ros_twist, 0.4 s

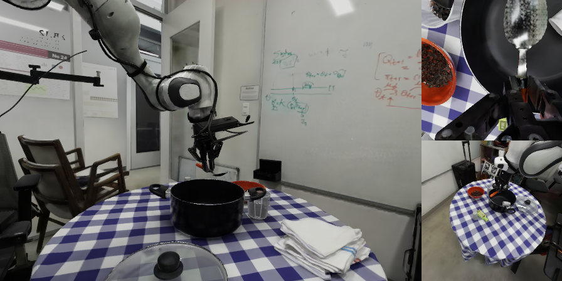R 715 79 169, 18 1 -98, -98 1 -18, 14. Camera 360 -541 338, 50 86 -10, 87 -50 3

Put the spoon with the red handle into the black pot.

twist: {linear: {x: 0.000, y: -0.052, z: -0.118}, angular: {x: 0.00, y: 0.18, z: -0.25}}
gripper: {position: 0.000}
